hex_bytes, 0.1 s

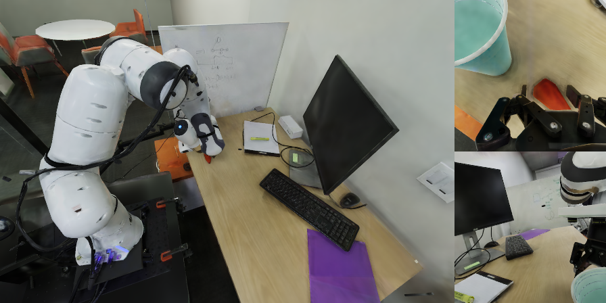R -58 783 693, 28 87 41, 83 -1 -56, 74. Camera 800, 5 74 67, 100 -7 0

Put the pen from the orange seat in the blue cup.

7E77977657CC7F78392A3
